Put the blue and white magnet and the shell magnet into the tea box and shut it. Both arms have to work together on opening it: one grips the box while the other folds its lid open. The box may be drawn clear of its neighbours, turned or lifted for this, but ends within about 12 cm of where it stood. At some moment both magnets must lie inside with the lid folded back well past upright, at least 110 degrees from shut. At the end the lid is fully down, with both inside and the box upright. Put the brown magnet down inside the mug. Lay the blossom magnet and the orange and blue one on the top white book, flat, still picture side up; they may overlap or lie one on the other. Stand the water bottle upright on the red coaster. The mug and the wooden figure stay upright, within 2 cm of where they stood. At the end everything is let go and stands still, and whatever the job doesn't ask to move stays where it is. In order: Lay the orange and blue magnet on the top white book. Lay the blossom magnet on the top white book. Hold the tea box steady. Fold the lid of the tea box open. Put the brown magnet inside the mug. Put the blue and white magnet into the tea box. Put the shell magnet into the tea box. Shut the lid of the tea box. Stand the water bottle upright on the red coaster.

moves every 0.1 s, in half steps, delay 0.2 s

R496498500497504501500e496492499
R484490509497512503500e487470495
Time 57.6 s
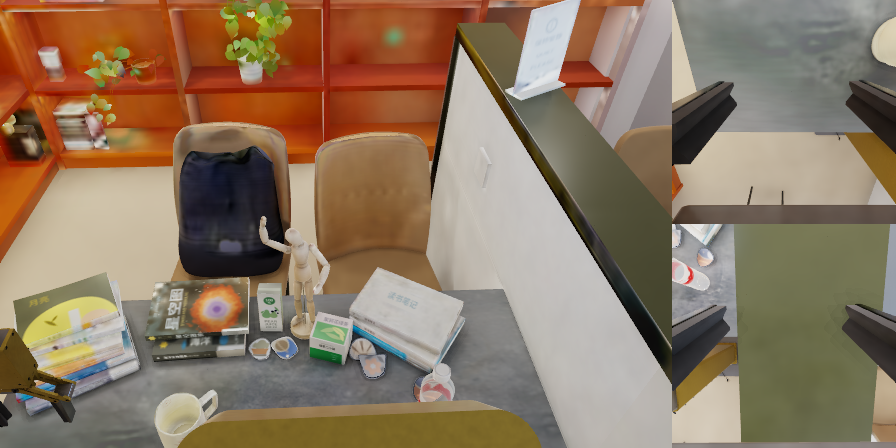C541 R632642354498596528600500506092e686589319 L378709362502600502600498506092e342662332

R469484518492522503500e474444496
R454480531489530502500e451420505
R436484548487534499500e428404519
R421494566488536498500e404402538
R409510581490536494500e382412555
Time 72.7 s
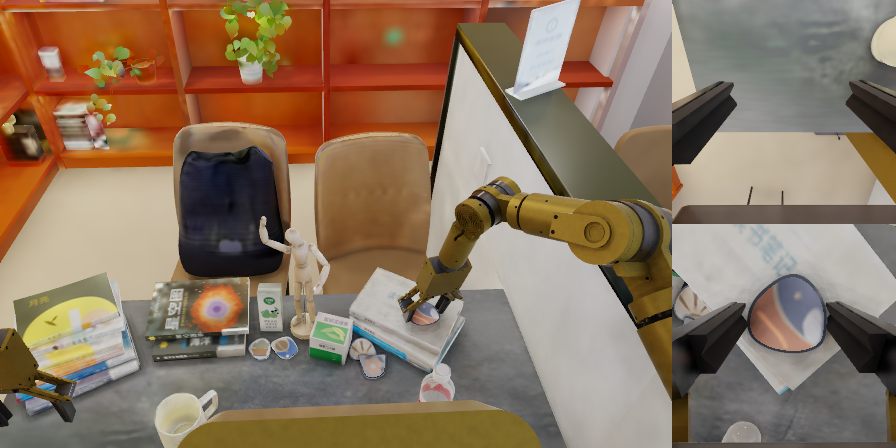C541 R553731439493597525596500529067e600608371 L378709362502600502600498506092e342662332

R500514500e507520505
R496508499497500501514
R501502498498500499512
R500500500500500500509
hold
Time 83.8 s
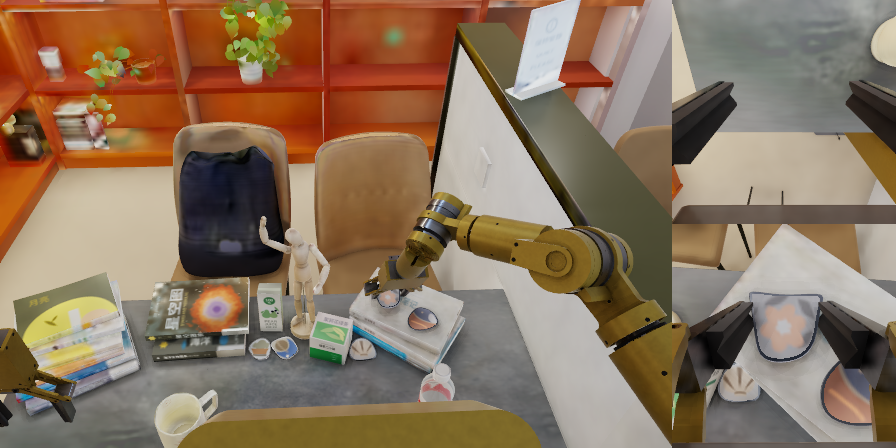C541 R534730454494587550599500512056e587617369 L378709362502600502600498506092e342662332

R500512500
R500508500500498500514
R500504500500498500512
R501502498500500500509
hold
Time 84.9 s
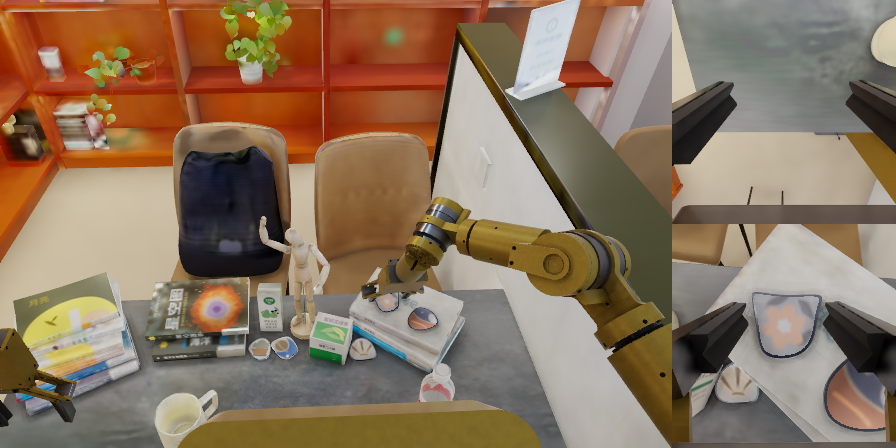C541 R534731454494586550599500513066e587618369 L378709362502600502600498506092e342662332

R499474502
R499476502
R499478502500500500460
R499480502500500500460
R499488502500500500460
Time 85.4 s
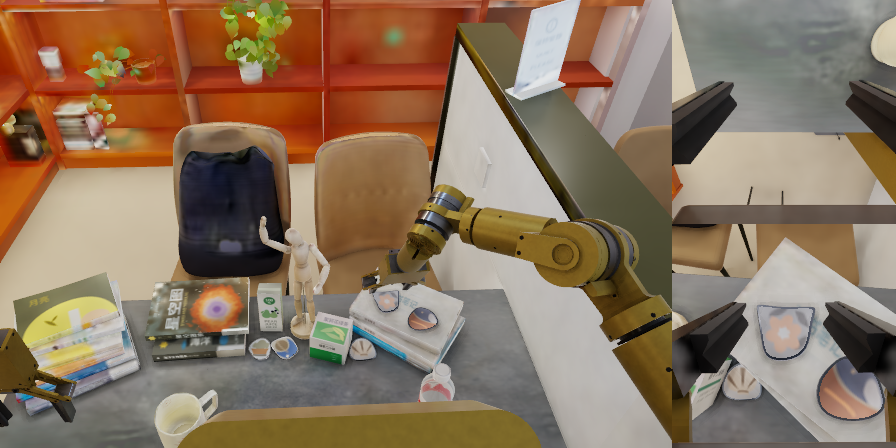C541 R534725455494586550599500513061e587614369 L378709362502600502600498506092e342662332

R500496500500500500465
R500498500500500500481
hold
hold
hold
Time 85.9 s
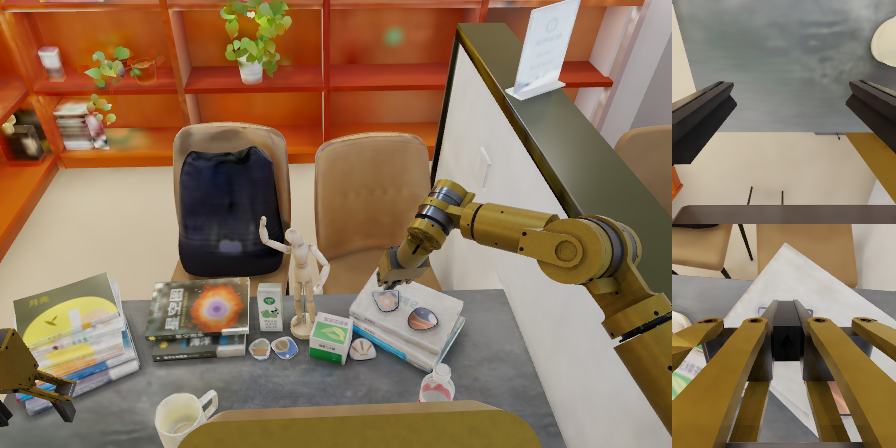C541 R534723455494586550599499513000e587612369 L378709362502600502600498506092e342662332

L512506507e507502505
L545522528501494498500e524506516
L588542555502488494500e549512530
L622560577506486496500e573518539
L645572590511488500500e592518544
L661578599516492502500e607518544
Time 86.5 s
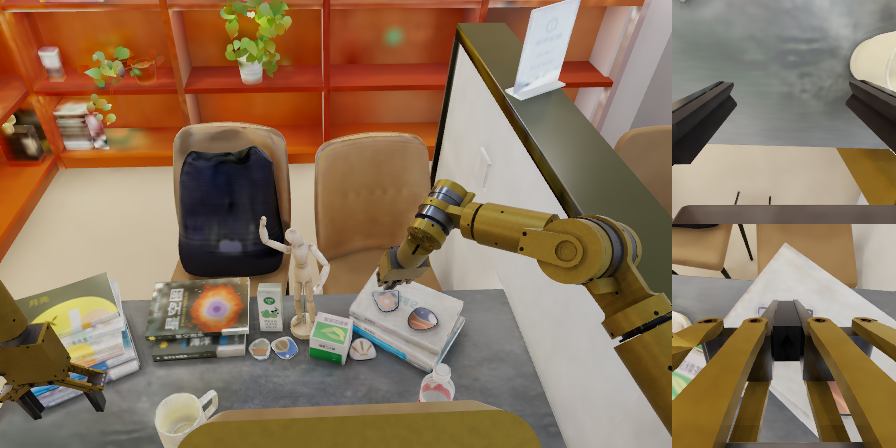C541 R534723455494586550599499513000e587612369 L395717373504600505599495515092e352665337

L669576602523496502500e616516538
L668566597529502503500e618512528
L660548585533506504500e611508519
L645530569531510503500e598504512
L619516548525512501500e577502506
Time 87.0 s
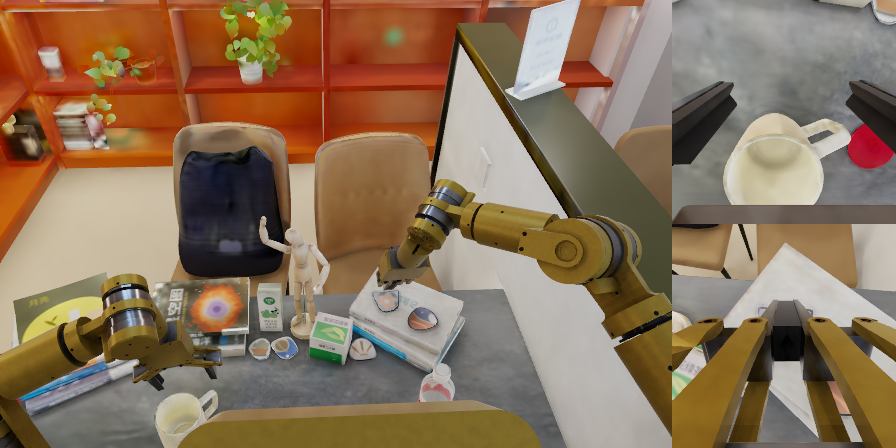C541 R534723455494586550599499513000e587612369 L433734399502596526598493519092e375668345

L572506524516508502500e547502501
L528502506506504502500e519500501
L506500500
hold
hold
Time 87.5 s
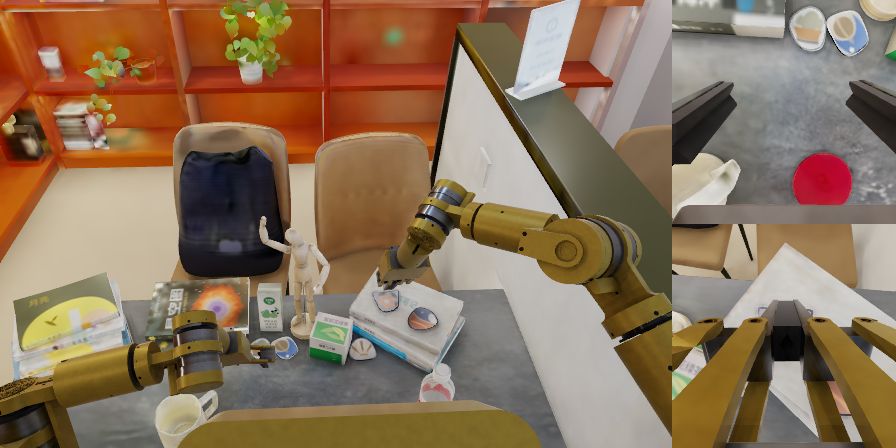C541 R534723455494586550599499513000e587612369 L454737408503591542599492512092e391669346

hold
L513506509506502500500e510504497
L552520533520508503500e534508494
L602528546535518509500e565512487
L645524541545532511500e585516479
L675512518547542507500e584518470
L666504493538542506500e574516471
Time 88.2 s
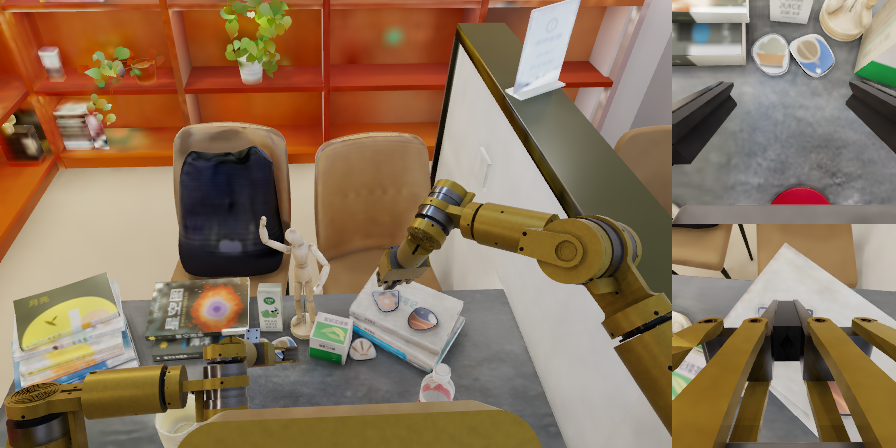C541 R534723455494586550599499513000e587612369 L469740417505581559600494500092e399670345

L614500482524530505500e548508480
L546500488510512502500e518504492
L508502497
hold
hold
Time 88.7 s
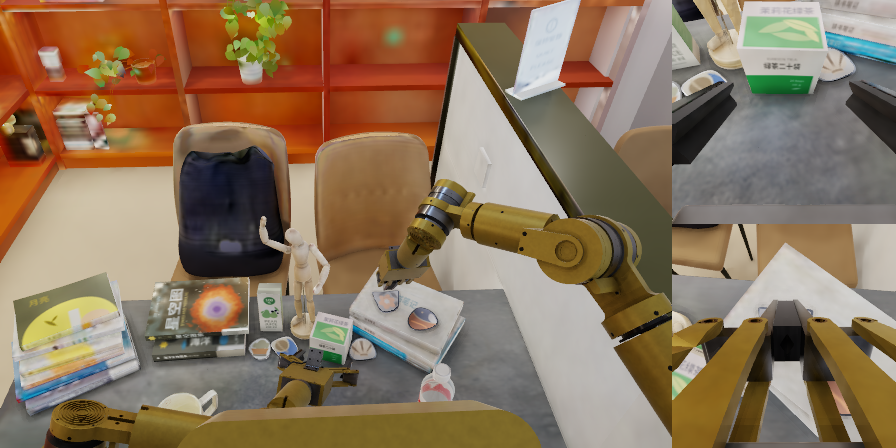C541 R534723455494586550599499513000e587612369 L499740417520564574597500474092e413673340

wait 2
L501508509
L500514517
L498518521
L500518523
L500516522
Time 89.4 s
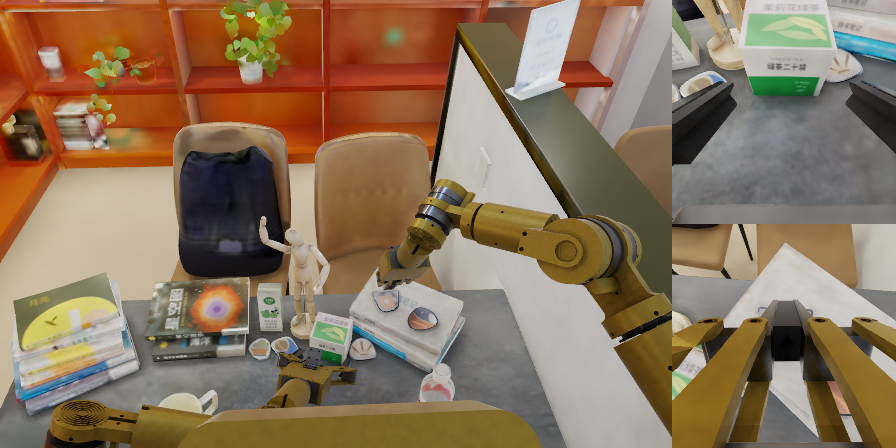C541 R534723455494586550599499513000e587612369 L498743420520564574597500474092e413673340

L498516521
L499512515
L501510515
L504508517
L504508517
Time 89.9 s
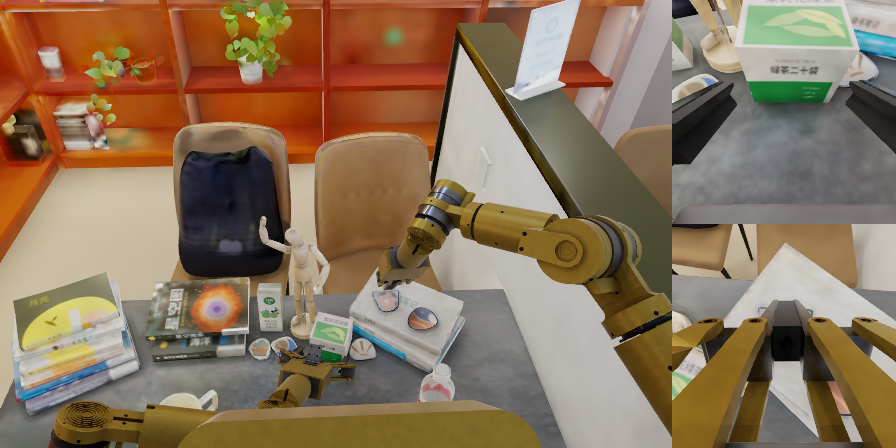C541 R534723455494586550599499513000e587612369 L498746424519564574597500475092e414672339

L504506517
L504506517
L503504514
L505504510
L505504510
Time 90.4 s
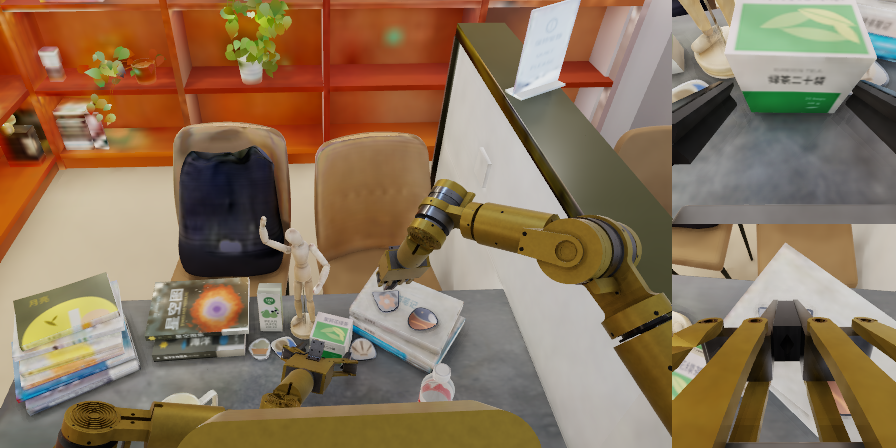C541 R534723455494586550599499513000e587612369 L499749429519564574597500475092e417672339

L503504510
L501502509
L502502507e506490507
L503502508e507488505
L503500510
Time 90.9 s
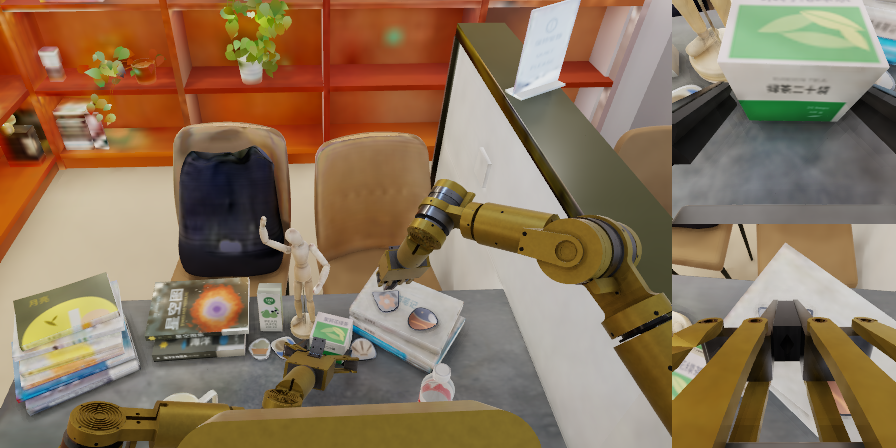C541 R534723455494586550599499513000e587612369 L500750431519565574597500475092e419671338

L502502507
L500502504
hold
L502500501500500500483
L502500501500500500483
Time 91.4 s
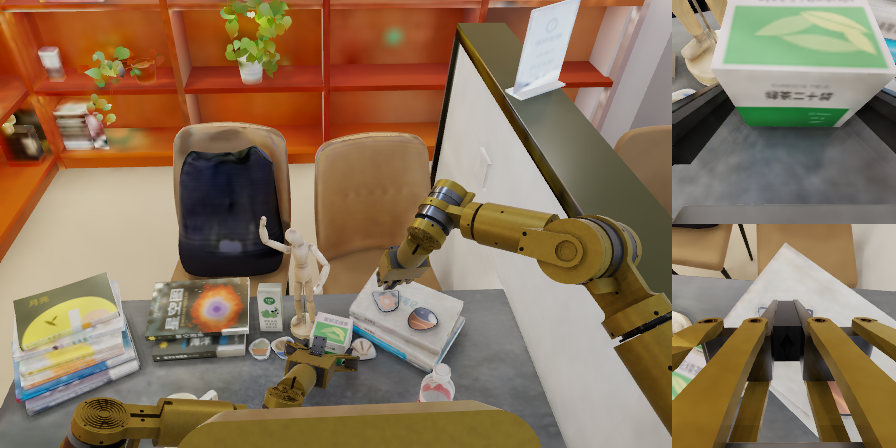C541 R534723455494586550599499513000e587612369 L500751433519564574597500475092e421670339

L500500500500500500488
L500500500500500500493
L500500500500500500493
L500500500500500500493
L499490502
L500480500
L502486501
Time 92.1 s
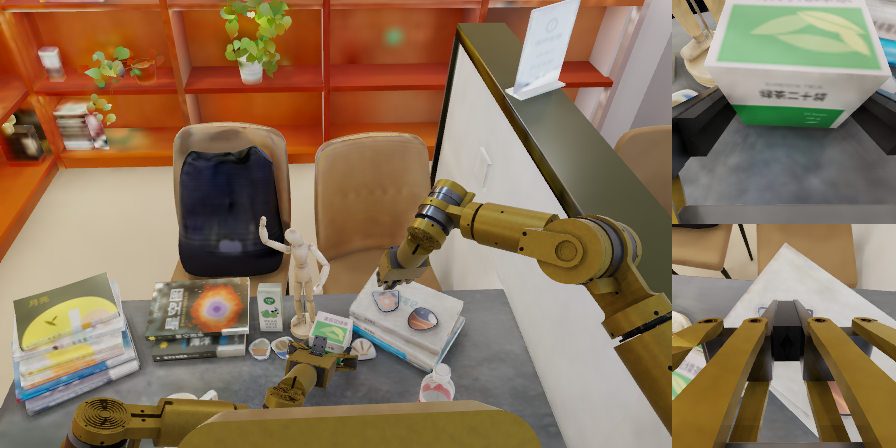C541 R534723455494586550599499513000e587612369 L500750433519564574597500475083e421670339

L499496502
hold
hold
L498498489
L496498477
L496502473
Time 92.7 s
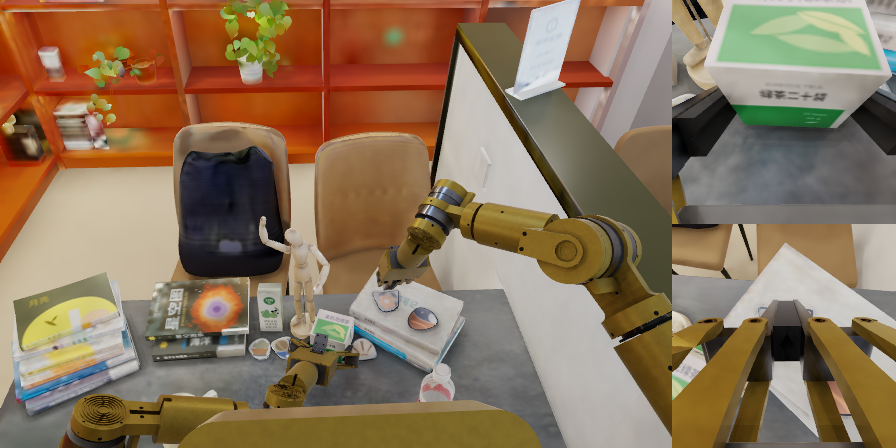C541 R534723455494586550599499513000e587612369 L501748432520564574597500474083e420669339

L494504472
L494502472
L492502471
L493502478
L493502478
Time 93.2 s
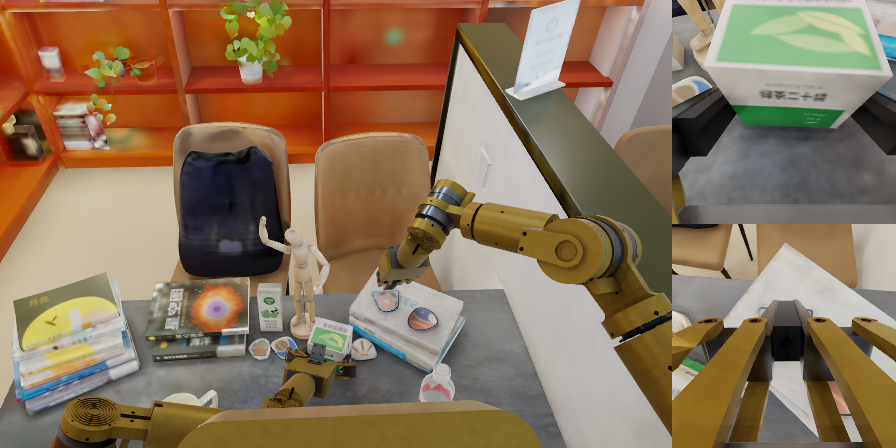C541 R534723455494586550599499513000e587612369 L500748425520564574597500474083e417671340

L493502474
L494504472
L494502472
L494502472
L496502473
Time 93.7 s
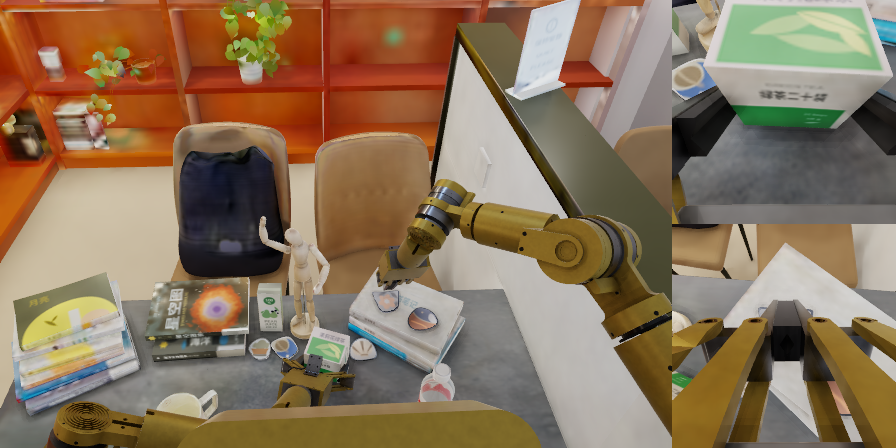C541 R534723455494586550599499513000e587612369 L498748418520564574597500474083e413673339

L496502477
L495504479
L495504481
L496504481
L496502483
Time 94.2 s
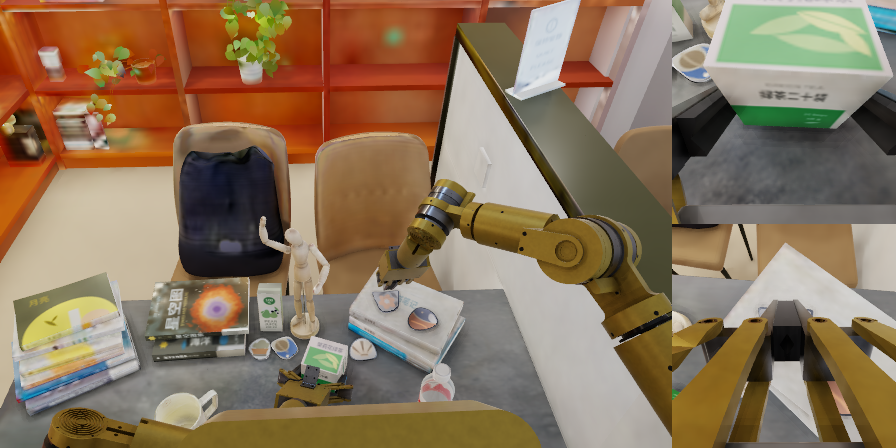C541 R534723455494586550599499513000e587612369 L497748412520564574597500474083e411675338

L497502486
L496504488
L496504488
L498502489
L497502490
